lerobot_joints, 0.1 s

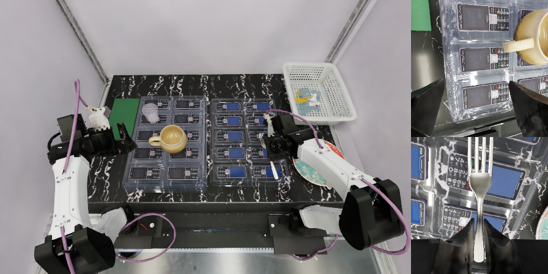R joints 17 74 46 -39 1 4, 246 -233 81, 40 9 -91, 22 -98 0, 9. L joints 21 58 52 -49 28 7, 242 316 180, 65 -27 -71, -4 -95 32, 84. Camera -122 9 856, 51 2 -86, 1 -100 -2
{"right_j1.pos": 16.6, "right_j2.pos": 74.3, "right_j3.pos": 46.4, "right_j4.pos": -38.8, "right_j5.pos": 1.0, "right_j6.pos": 3.8, "right_grip.pos": 11, "left_j1.pos": 21.1, "left_j2.pos": 57.8, "left_j3.pos": 52.1, "left_j4.pos": -48.9, "left_j5.pos": 28.4, "left_j6.pos": 6.8, "left_grip.pos": 100}

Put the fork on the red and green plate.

{"right_j1.pos": 16.7, "right_j2.pos": 73.5, "right_j3.pos": 47.3, "right_j4.pos": -39.4, "right_j5.pos": 0.8, "right_j6.pos": 3.9, "right_grip.pos": 3, "left_j1.pos": 21.1, "left_j2.pos": 57.8, "left_j3.pos": 52.1, "left_j4.pos": -48.9, "left_j5.pos": 28.4, "left_j6.pos": 6.8, "left_grip.pos": 100}
